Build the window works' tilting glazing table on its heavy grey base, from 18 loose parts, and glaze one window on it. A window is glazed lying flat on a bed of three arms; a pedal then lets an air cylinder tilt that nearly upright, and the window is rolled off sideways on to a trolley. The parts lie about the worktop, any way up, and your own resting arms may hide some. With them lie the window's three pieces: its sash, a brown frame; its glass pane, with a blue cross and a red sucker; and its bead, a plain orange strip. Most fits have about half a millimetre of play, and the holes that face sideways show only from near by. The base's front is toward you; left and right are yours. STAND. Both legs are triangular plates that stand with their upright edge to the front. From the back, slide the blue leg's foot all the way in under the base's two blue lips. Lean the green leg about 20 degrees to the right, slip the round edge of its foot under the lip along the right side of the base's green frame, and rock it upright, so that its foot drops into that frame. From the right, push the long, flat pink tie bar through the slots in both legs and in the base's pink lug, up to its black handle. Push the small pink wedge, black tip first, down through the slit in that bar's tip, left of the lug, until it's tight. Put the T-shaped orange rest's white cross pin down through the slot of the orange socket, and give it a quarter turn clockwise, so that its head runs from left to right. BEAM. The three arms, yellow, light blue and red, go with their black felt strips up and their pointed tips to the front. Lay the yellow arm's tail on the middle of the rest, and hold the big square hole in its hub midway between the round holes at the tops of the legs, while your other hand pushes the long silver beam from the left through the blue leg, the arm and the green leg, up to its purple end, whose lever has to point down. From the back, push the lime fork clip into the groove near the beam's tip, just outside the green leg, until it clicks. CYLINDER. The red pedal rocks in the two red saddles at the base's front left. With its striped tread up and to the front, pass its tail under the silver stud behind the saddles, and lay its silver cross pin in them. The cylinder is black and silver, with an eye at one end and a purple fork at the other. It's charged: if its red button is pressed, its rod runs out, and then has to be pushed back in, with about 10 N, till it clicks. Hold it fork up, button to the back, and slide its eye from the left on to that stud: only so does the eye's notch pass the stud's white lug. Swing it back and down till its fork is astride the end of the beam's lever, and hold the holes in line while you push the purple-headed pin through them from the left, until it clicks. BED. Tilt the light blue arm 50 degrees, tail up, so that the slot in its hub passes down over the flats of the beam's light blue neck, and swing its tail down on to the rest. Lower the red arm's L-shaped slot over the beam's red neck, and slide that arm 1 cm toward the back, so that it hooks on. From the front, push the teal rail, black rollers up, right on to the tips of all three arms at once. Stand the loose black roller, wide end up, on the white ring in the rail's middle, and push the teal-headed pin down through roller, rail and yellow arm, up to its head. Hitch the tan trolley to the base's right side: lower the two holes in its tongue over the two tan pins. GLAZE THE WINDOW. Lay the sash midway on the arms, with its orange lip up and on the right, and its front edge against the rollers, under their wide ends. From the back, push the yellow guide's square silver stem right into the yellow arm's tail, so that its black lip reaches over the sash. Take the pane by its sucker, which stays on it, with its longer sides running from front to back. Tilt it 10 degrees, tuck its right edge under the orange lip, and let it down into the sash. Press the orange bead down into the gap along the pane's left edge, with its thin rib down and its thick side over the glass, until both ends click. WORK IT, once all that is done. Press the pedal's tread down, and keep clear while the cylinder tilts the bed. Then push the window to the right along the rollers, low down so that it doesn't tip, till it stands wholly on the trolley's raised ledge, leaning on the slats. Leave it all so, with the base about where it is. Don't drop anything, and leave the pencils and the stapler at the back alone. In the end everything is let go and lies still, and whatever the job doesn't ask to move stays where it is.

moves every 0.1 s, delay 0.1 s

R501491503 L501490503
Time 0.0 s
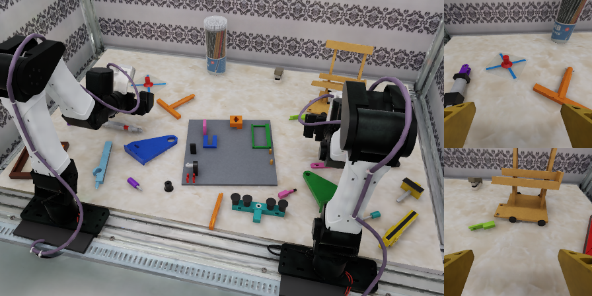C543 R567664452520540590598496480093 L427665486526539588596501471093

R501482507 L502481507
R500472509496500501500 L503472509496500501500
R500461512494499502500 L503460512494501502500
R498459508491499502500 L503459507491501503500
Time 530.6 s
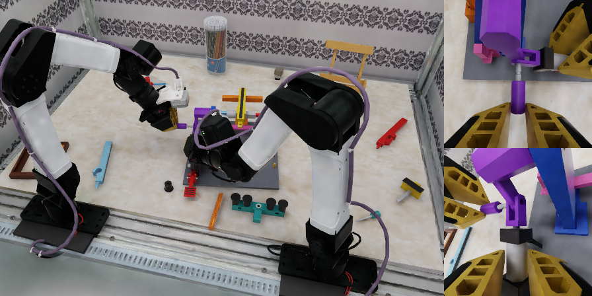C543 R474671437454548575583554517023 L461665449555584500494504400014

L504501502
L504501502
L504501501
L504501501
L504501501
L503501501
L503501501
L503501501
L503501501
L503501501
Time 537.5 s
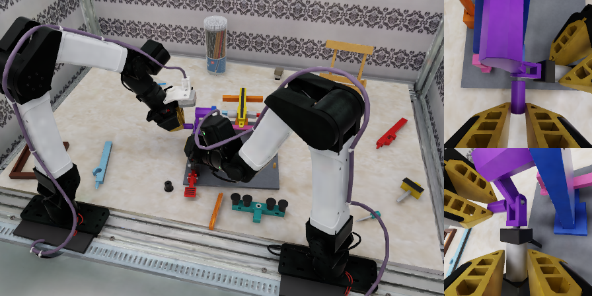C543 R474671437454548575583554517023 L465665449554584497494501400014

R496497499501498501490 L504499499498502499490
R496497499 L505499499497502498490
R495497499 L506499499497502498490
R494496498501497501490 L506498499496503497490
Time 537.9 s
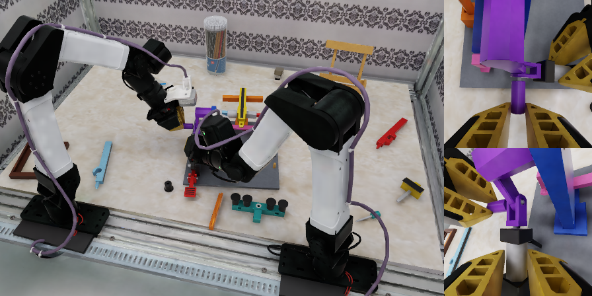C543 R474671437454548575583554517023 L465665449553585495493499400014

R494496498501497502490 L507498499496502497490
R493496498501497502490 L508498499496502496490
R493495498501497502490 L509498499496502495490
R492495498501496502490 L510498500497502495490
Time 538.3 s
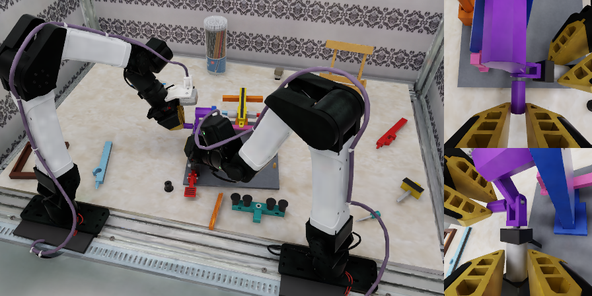C543 R474671437454548575583554517023 L465665449551585493493496400014

R492495497501496502490 L511497500498502494490
R491494497501496502490 L511497500500503494490
R490494497501495502490 L512497500502503493490
R490494497501495502490 L513496501504503493490
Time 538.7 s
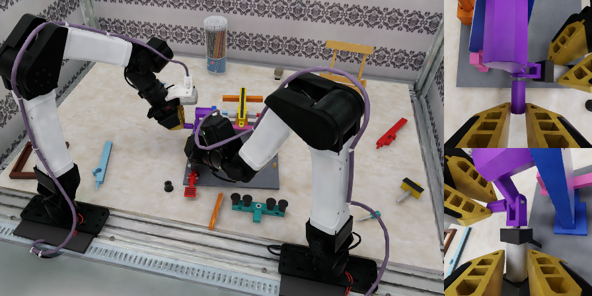C543 R474671437454548575583554517023 L465665449551586492493495400014

R490494497501495502490 L514495502506503493490
R490494497501495502490 L515495503508503492490
R490494497501496502490 L515495503510503492490
R491494497501496502490 L516494503511503491490
R491494498501496502490 L516494503512503491490
R491494498501496502490 L517493503512503491490
R491494498501496502490 L517493503512503491490
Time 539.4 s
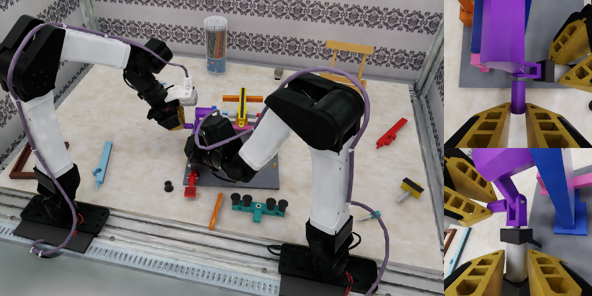C543 R474671437454548575583554517023 L465665449552585496493500400014

R491494498501496502490 L517492503512503491490
R492494498501496502490 L518492503512503491490
R492494498501496502490 L518492502512503491490
R492494498501496502490 L518492501511503491490
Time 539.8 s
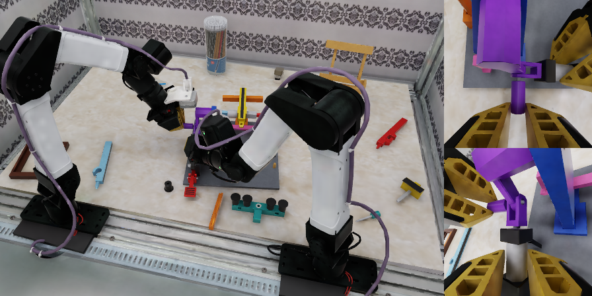C543 R474671437454548575583554517023 L466665449552585501492506400014

R492494498501496502490 L518492500510503491490
R492495498501496502490 L518492500507503491490
R492495498501496502490 L518492500505503491490
R492495498501497502490 L518492499502504491490
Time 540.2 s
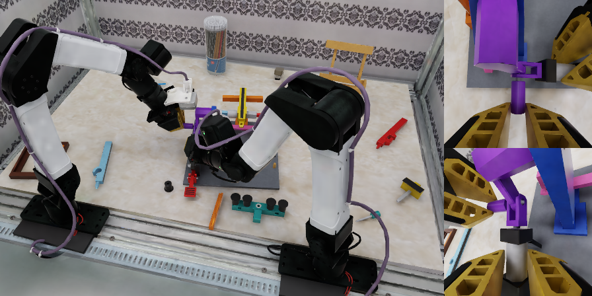C543 R474671437454548575583554517023 L466665449552585503492509401014

R492495498501497502490 L519492498501504491490
R492495498501497502490 L519491498499504490490
R492495498501497502490 L520491498498504490490
R492495498501497502490 L520491499497504490490
R492495498501497502490 L520490499496504490490
R492495498501497502490 L519492499496504491490
R492495498501497502490 L517493499497503491490
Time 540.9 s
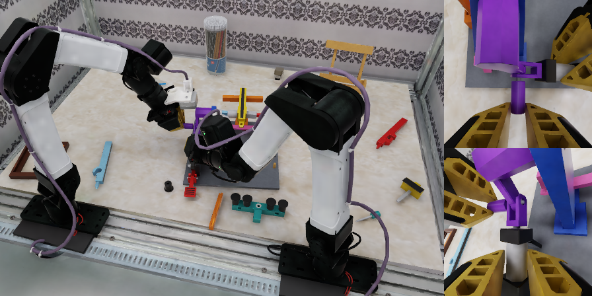C543 R474671437454548575583554517023 L466665449552586502492506401014

R492495498501497502490 L515494500498503492490
R492495498501497502490 L512496500498502493490
R492495498501497502490 L511497500498502494490
R492495498501497502490 L509498500498502495490
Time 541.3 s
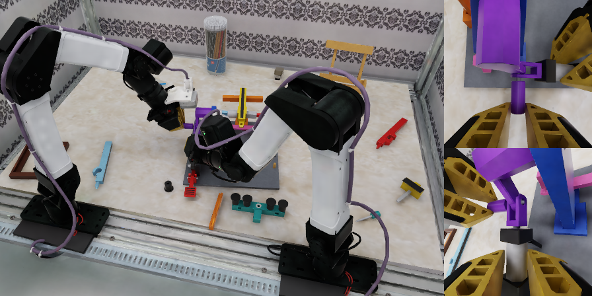C543 R474671437454548575583554517023 L466665449551586500492505400014

R492495498501497502490 L507500500498501496490
R492495498501497502490 L507499499498501496490
R492495498501497502490 L507499499499501496490
R492494498501497502490 L507499500499501496490
R492495498501497502490 L507499500499501496490
R492495498501497502490 L507499500499501496490
R492495498501497502490 L507499500499501495490
R493495498501497502490 L507499500499501495490
R493495498501497502490 L507499500499501495490
R492495498501497502490 L507499500499501496490
R492495498501497502490 L507499499499501496490
R493495498501497502490 L507499500499501495490
R492495498501497502490 L507499500499501495490
R492495498501497503490 L507499500499501495490
R492495498501497503490 L506497499499501495490
R493495498501497503490 L504496499499500494490
R493495498501497503490 L506495500500500493490
R493495498501497503490 L507493500500500491490
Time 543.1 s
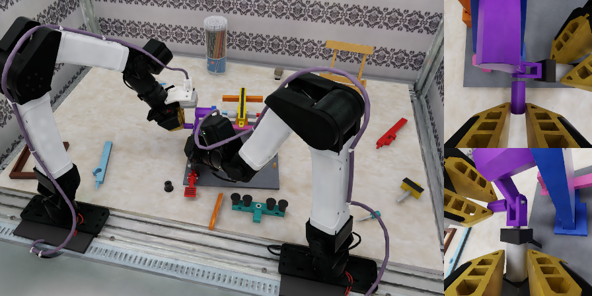C543 R474671437454548575583553517023 L465665449551586500492504400014

R493495498501497503490 L509492500500501490490
R493495498501497503490 L511491499500501490490
R493495498501497503490 L513490500501502489490
R493495498501498503490 L514489500501502488490
R493495498501498503490 L515488500501502487490
R493495498501498503490 L517488500501502487490
R493495498501497503490 L517487501502503486490
R493495498501498503490 L517486501502503486490
R493495498501498503490 L517485502502503485490
R493495498501498503490 L518485502503503485490
R493495498501498503490 L518484502503503484490
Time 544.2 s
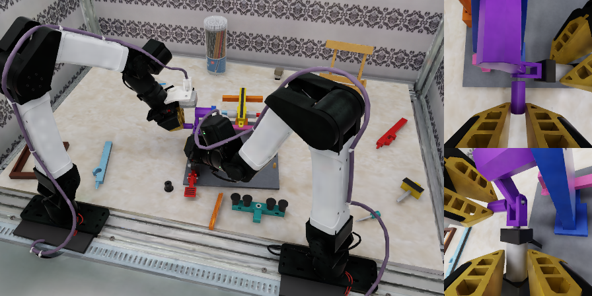C543 R474671437454548575583553518023 L465665449552585499493503400014

R493495498501498503490 L519483502503503484490
R493495498501498503490 L519483502504503484490
R493495498501498503490 L519482503504503485490
R493495498501498503490 L518483502504503486490
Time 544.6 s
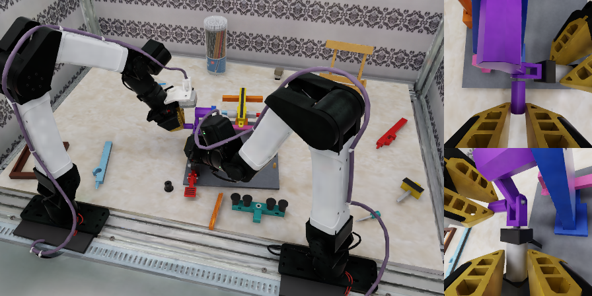C543 R474671437454548575583553518023 L466666449553585499493503400014

R493495498501498503490 L518484501504503487490
R493495498501498503490 L517485501503503489490
R493495498501498503490 L516486501503503490490
R493495498501498503490 L516486501503503491490
R493495498501498503490 L515487500503503491490
R493495498501498503490 L513489500502502493490
R493495498501498503490 L512490500502502494490
R493495498501498503490 L509492500502501495490
R493495498501498503490 L507494500501501496490
R493495498501498503490 L507495500501501496490
R493495498501498503490 L505496499501500497490
R493495498501498503490 L503498499501500498490
R493495498501498503490 L503498499
R493495498501498503490 L503498499
R493495498501498503490 L503497499
R493495498501498503490 L503498499
R493495498501498503490 L503497499
R493495498501498503490 L503497499
R493495498501498503490 L503497499
R493495498501498503490 L503498499
R493495498501498503490 L503498499
R493495498501498503490 L503498499
R493495498500498503490 L503497499
R493495498500498503490 L503497499
R493495498501498503490 L503498499
R493495498501498503490 L506496499501501497490
R493495498501498503490 L510495500501501496490
R493495498501498503490 L513494500501502495490
R493495498501498503490 L515493501501502494490
R493495498501498503490 L517492501501503494490
R493495498501498503490 L518491502501503493490
R493495498501498503490 L519490502501503492490
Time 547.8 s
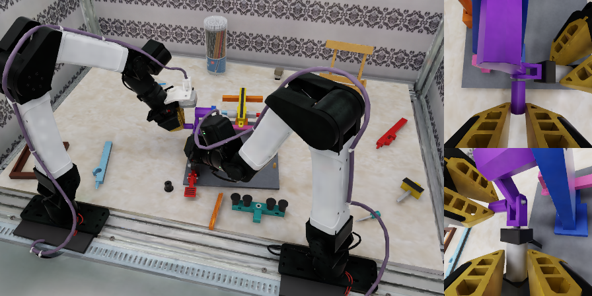C543 R474671437454548575583553518023 L466666449553585498493502400014

R493495498501498503490 L520489503502504490490
R493495498501498503490 L521488503503504489490
R493495498501498503490 L522486503503504488490
R493495498501498503490 L523486503503504488490
R493495498501498503490 L523485503503504487490
R493495498501498503490 L524486503503505488490
R493495498501498503490 L525486502503505488490
R493495498501498503490 L524487502503505489490
R493495498501498503490 L523487502503504490490
R493495498501498503490 L520490502502504492490
R493495498501498503490 L517491502502503493490
R493495498501498503490 L515492502502503493490
